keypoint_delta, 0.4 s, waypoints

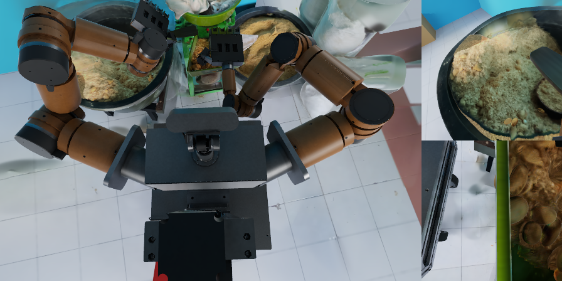R -14 975 655, -35 92 16, -53 -5 -84, 29, tips -97 -80 143, -93 -108 142, -69 -124 139, -37 -90 42, -19 -109 34. L -266 926 688, -48 88 -9, -40 -13 91, 24, tips -94 79 144, -99 116 143, -61 115 140, -37 91 42, -18 109 36. Camera 1591, -1 97 25, 100 1 0

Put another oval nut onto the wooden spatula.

R501495486494499492497497502t500500500i500500500m500500500r500500501l500500501 L500500500502501496498500504t500500500m500500500r500500500l500500500
